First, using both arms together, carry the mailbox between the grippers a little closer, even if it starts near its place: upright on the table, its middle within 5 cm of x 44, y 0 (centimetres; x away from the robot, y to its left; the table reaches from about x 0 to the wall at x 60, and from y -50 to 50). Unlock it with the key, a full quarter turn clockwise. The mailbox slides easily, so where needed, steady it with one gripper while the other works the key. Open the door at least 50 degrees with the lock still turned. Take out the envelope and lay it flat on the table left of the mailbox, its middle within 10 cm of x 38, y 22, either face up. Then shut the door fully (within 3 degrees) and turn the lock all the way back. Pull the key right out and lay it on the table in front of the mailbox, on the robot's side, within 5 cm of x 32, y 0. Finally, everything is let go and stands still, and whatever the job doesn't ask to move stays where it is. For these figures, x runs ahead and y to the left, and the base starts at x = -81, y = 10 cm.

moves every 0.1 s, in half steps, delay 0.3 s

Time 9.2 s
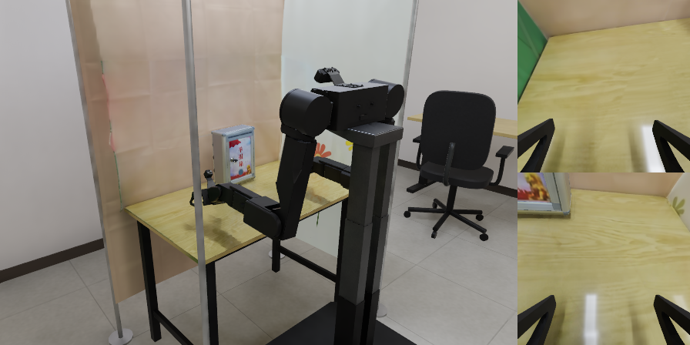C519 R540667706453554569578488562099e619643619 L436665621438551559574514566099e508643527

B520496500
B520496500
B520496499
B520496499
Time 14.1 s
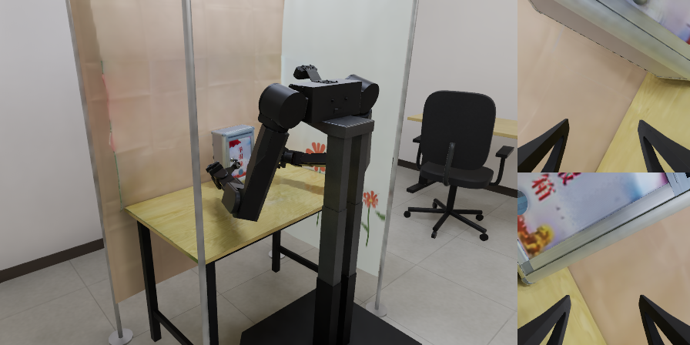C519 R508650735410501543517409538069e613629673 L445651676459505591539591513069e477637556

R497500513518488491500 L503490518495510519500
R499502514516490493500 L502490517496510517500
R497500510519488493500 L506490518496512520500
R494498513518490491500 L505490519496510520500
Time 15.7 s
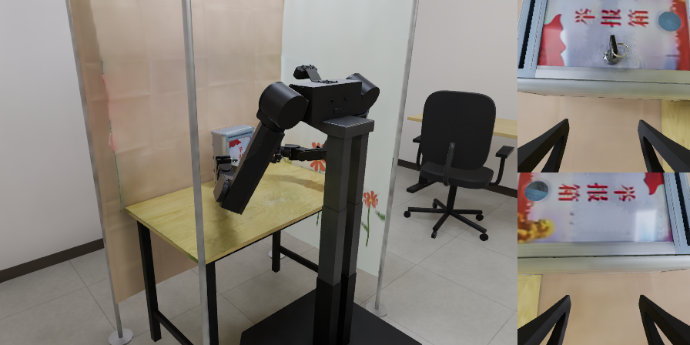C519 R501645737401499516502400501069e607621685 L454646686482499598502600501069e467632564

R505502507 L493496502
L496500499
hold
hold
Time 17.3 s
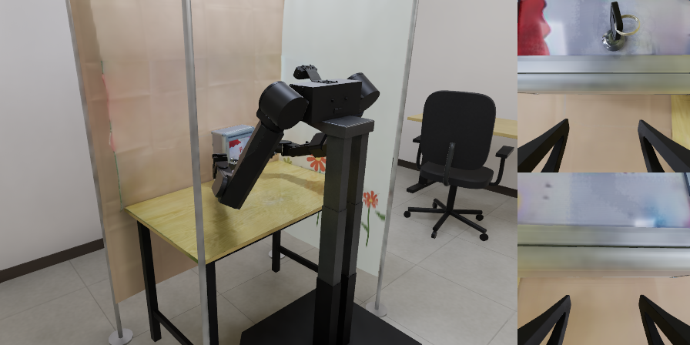C519 R490643746400498510501400499069e590616691 L447646693476500597499600500069e466630573

R454500452 L543498546
R455492447 L544504544
R456478437499492504500 L543482539
R458462429499488504500 L557466534501506496500
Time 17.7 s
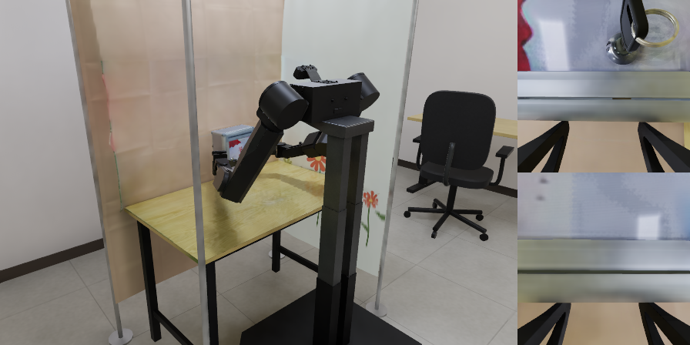C519 R484646746401501514499400500069e584615691 L447645703474499597499600501069e466629581

R463440428502484507500 L566448526504508495500
R462420427505482509500 L570426522508512496500
R456406427505482512500 L573406519511514496500
R452388429506482515500 L574390517515514497500
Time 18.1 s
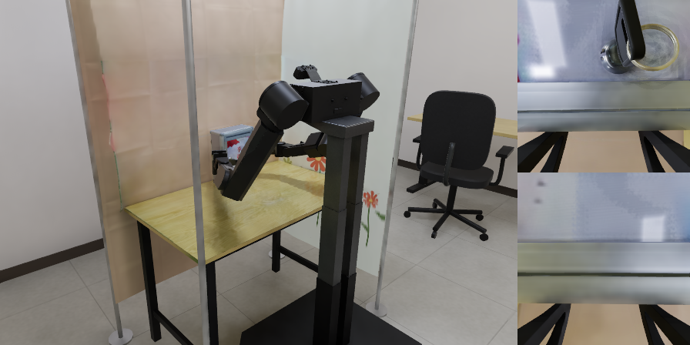C519 R485646745402506518495400503069e588616691 L445645704469505595499600495070e466628582

R450406432504482517500 L573404521518514497500
R450432432504482517500 L571426525518514497500
R448454434501484514500 L566448526514512496500
R448458434501484514500 L565452525514512496500
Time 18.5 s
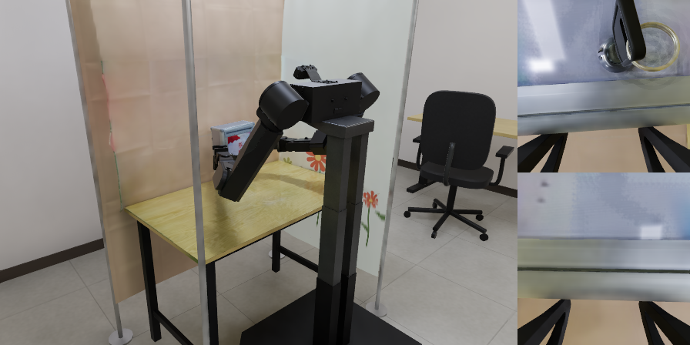C519 R487637744402507518493400502069e595616692 L447637703469506595498600493070e465628580

R448458434501484514500 L566452526514514496500
R448458434501484514500 L566452526514514496500
R448458434501484514500 L566452526514514496500
R448460434501484514500 L566452526514514496500
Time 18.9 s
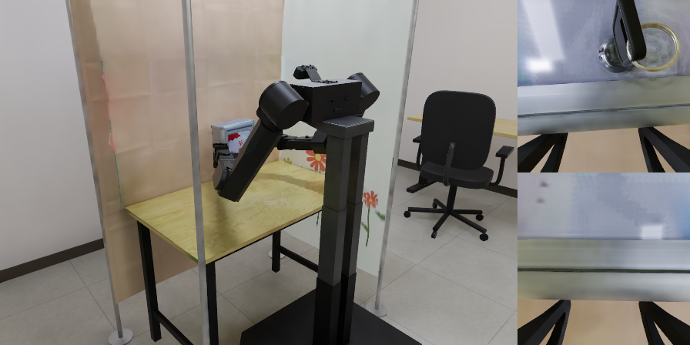C519 R487636744402506518494400501069e596616691 L447637703469506595499600493070e464627579

R447458420501486514500 L562452513514516496500
R447458404501488514500 L560452500514518496500
R446458377501488514500 L553452476514520496500
R447458363503490513500 L554454466514524496500
R449458357503490513500 L552458462514524496500
R451458356503490515500 L551460464515524494500
R451472380503486515500 L555474483515520494500
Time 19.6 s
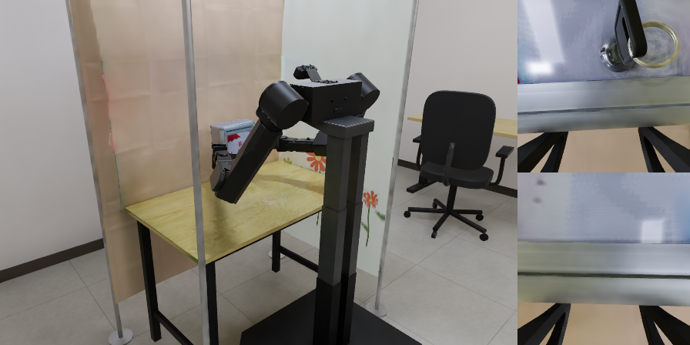C519 R486637737403507525493400502069e599619688 L446637696474507596498600493070e462627573

R451486400500482516500 L557488500514514496500
R450498420499482514500 L560502516512512495500
R449512427498484512500 L560514518509512495500
R452524432496486507500 L563522524509512495500
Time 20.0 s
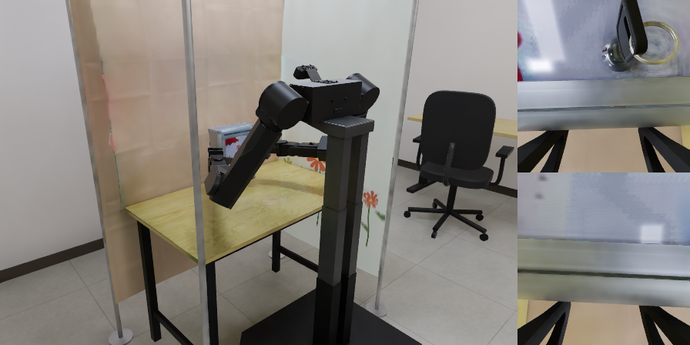C519 R486639726404505528495400500069e602624683 L444638688479504598498600495070e460627565

R457526436495486509500 L570522529509512495500
R470512452498488509500 L560510521508512494500
R478506461496488507500 L549506510505512494500
R492504472496488505500 L534500497505512494500
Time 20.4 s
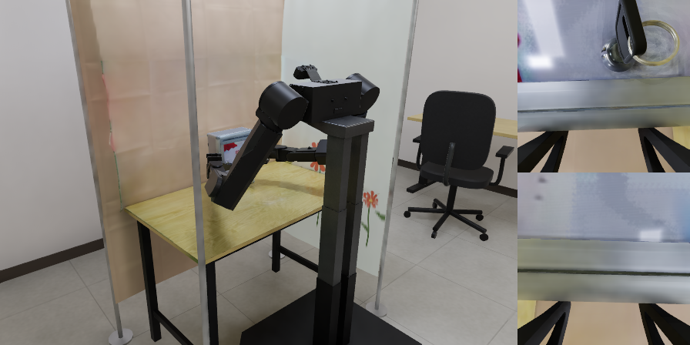C519 R485644725403503526496400499069e600625682 L443644687479503598497600497070e461628564

R503504487495490503500 L520500485504510493500
R514502499496494502500 L504502473502506494500
R526500516 L491502467
R541502500497506500500 L491502448505496481500
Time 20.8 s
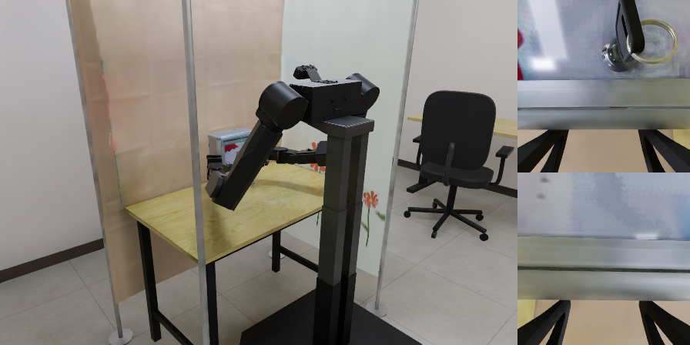C519 R485645724402500522500400498069e600625681 L443645686483501599498600499070e461628564

R557506482498512499500 L489506429505490465500
R558502452499510502500 L500508422508488460500
R551502438499508504500 L501506426509488461500
R537490437502510504500 L499502448511492462500
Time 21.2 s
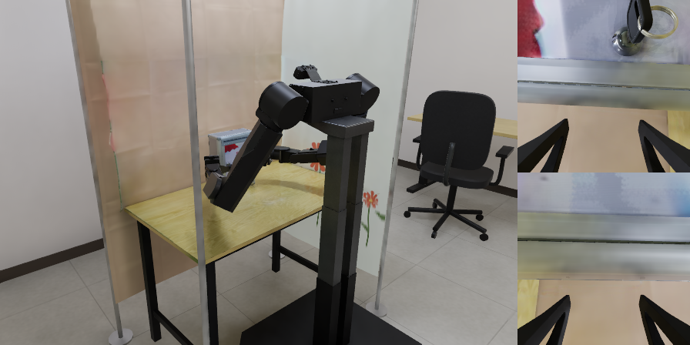C519 R492645725403501524499400499069e605625681 L441645678483500599510599502070e462628557

R529484436502512504500 L498500462513494462500
R513484428503512503500 L496502473513494462500
R506488424504516501500 L502506478513494459500
R491488420502514504500 L505510481513494459500
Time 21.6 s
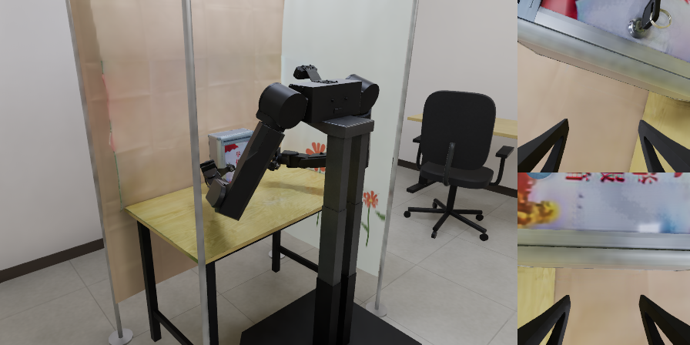C519 R500648717405502532498400498069e615628675 L440646669477499597533594508070e466630548

R480490411499512504500 L509508486515494460500
R468492406499512504500 L513508490516494459500
R467490411499512504500 L510508488516494459500
R463490420499512504500 L507510488515494460500
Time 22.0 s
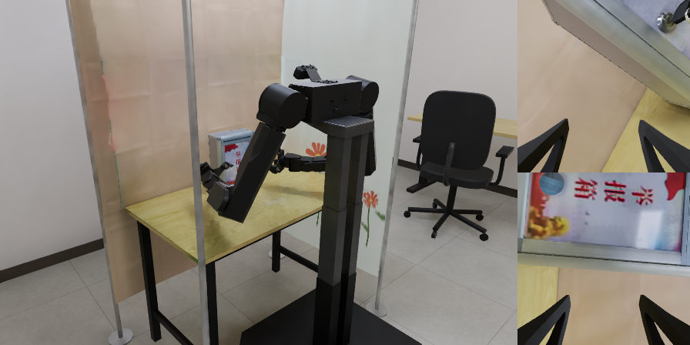C519 R503648707411502545494400493069e619631668 L437647664473498596556581517070e469632545

R460490423500512503500 L506510487513494459500
R455492426499512502500 L507510488514494457500
R451492428499512502500 L507512488516494459500
R447490433499512502500 L507512488515494460500
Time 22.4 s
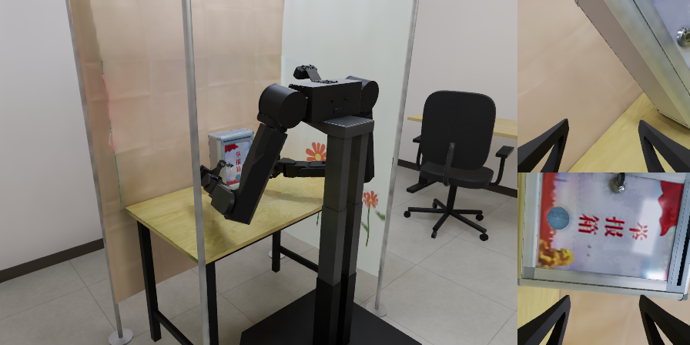C519 R497649695417502555492401491069e614637659 L436648662469497595574561526070e473634544

R446494437497512500500 L506514487513494459500
R463496459496506502500 L506514489509496474500
R468502466497506500500 L506512489508496478500
R473506473500510497500 L508514491509496471500
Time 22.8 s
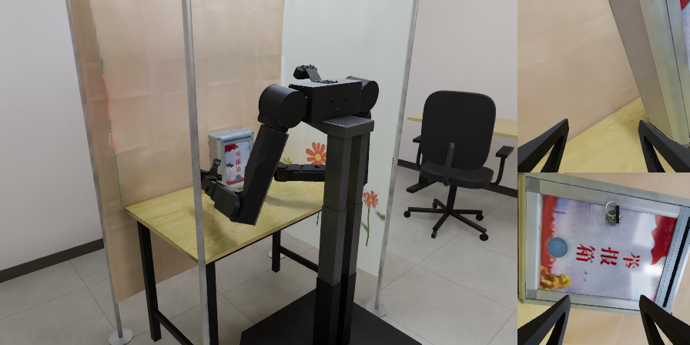C519 R488647683424501564489401489069e603642651 L435649661465497594588533534070e478636544

R462504464498508499500 L506514489507494472500
R469496472 L510512490504496483500
R477498484497504500500 L511512493506498484500
R482500488498506499500 L509510492507498482500
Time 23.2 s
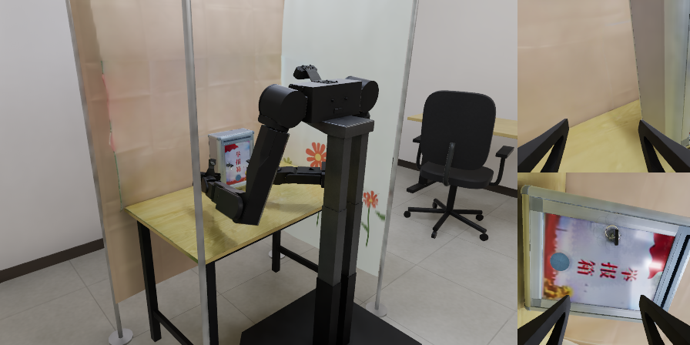C519 R483649677427502568487401489069e597643647 L434650659462498593591519537070e480637544

R477498481 L509512492506496484500
R477494478499502502500 L511512493506496484500
R482496485500504500500 L511512493506498484500
R482498485497504500500 L511512493504498485500
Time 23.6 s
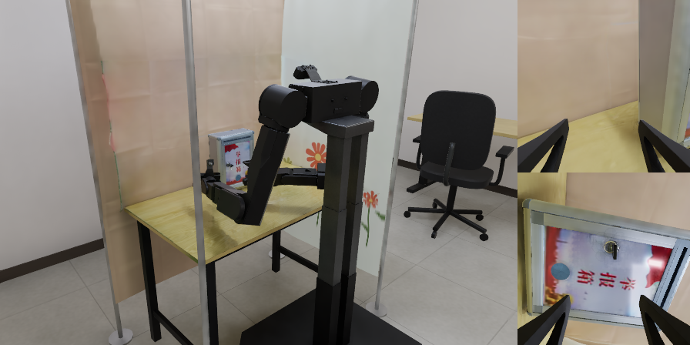C519 R480649675429503570486402490069e592644644 L434650659462498592592512538070e481638544

R480496483499504502500 L508514491501496486500
R482496485 L509516492503498487500
R486498489 L512512495503498490500
R494496492e492498504 L509512495501498493500
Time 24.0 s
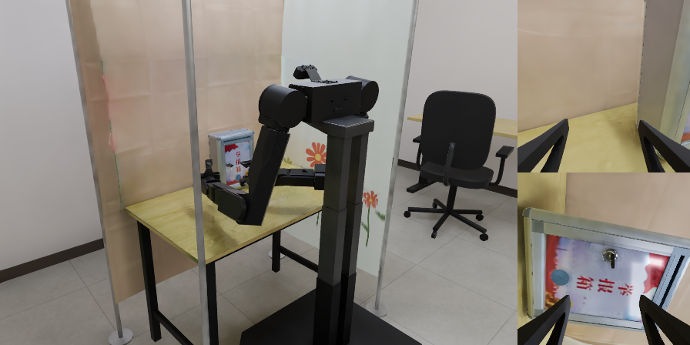C519 R478649674431502572485402489069e589644643 L433650658461499592592505539070e482638544

R495494493e492498504 L512512495501498493500
R494494495 L511510493501498493500
L512510495502498494500
L510508498
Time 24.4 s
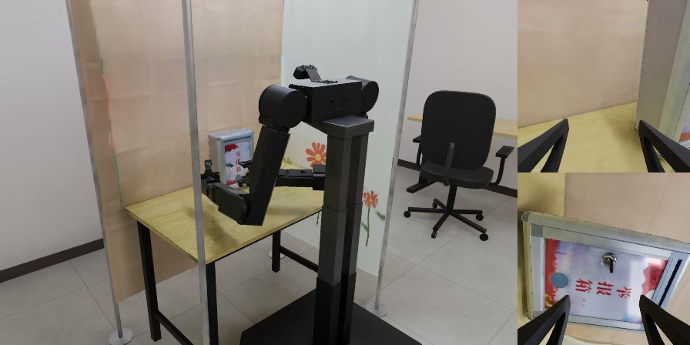C519 R476649673431502572485402488069e588644642 L434650658461498592592503539070e483639544

L506502499
hold
hold
hold
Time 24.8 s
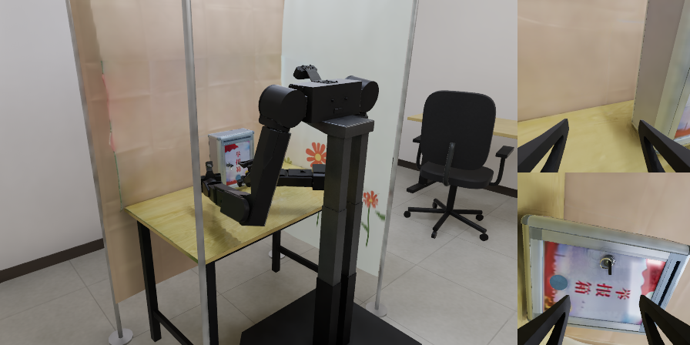C519 R476649672431502572485402489069e587644643 L435652658460499592592501540070e484639543

hold
hold
R486498507500502500460
R476494516500504500460
R461492528500506500474
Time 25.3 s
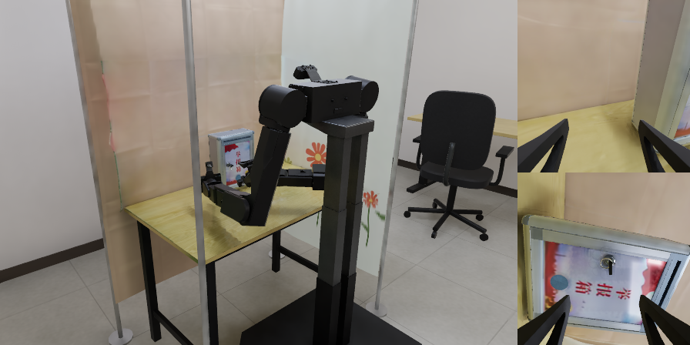C519 R476649672431503572485402489069e586644643 L435652658460499592592500540070e485639543

R464498535500508500495
R469504534500508497500
R486508520500506497500e477490525
R490510518e484488528
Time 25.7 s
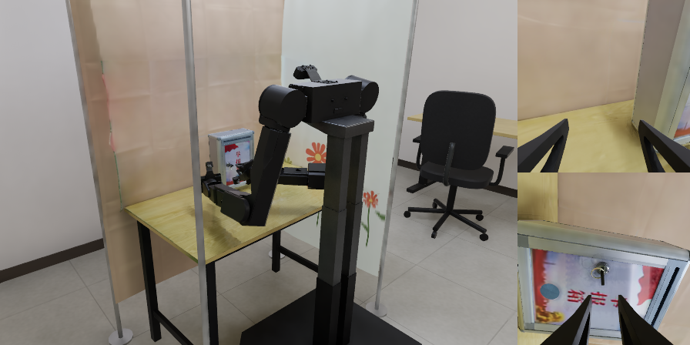C519 R470646676433501574486401490029e581643644 L435652658460499592592500540070e485639543

R483506514504498495500
R491514524502500494500
R494514516
R497512513
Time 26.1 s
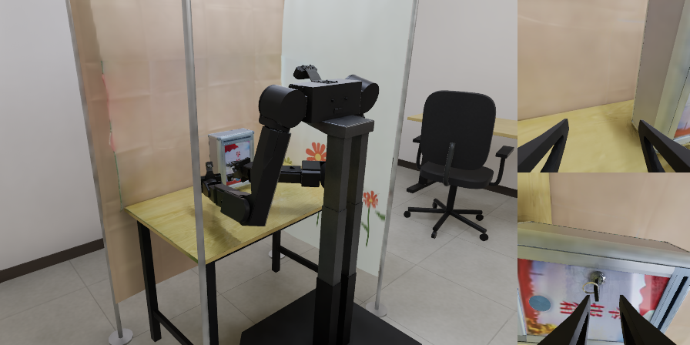C519 R466645678435502576487401491029e576642647 L435652658460499592592500540070e485639543

R496510517e494490526
R492506519e491488529
R490502518505498497500
R502512517
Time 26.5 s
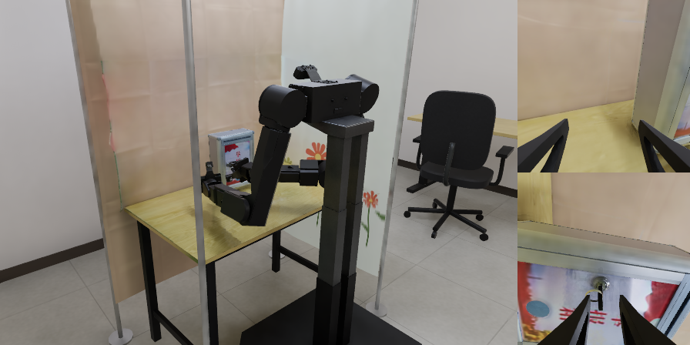C519 R465647681436504576486401493029e574641649 L435652658460499592592500540070e485639543

R507520511
R508516509
R506512508
R506512508
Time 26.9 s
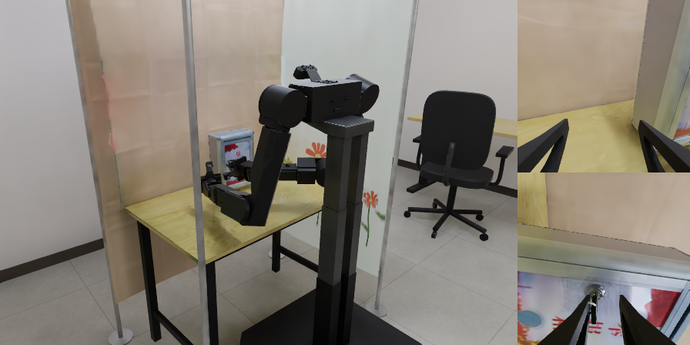C519 R462645682435502576486401491029e572639652 L435652658460499592592500540070e485639543

R506512508
R506510508
R503504505
hold
